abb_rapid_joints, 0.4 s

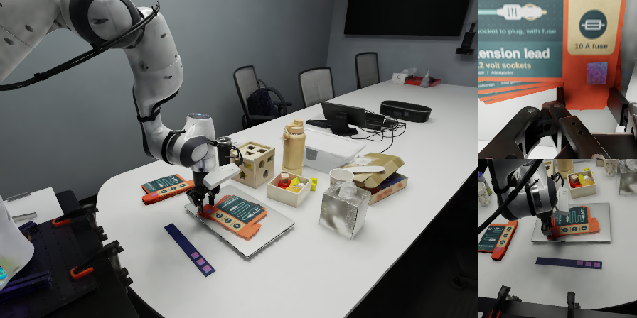R joints -9 50 10 -117 -24 167 -79, 555 55 38, 3 5 -100, -99 -14 -3, 49. Camera 123 -661 629, 57 69 -44, 77 -64 -2
MoveAbsJ [-8.9,50.0,9.9,-116.6,-23.5,166.7,-78.9], vmax, fine, tool0;
g_MoveTo 48.7;

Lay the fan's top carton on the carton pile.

MoveAbsJ [-9.1,49.3,10.1,-117.1,-23.4,166.7,-79.0], vmax, fine, tool0;
g_MoveTo 39.8;
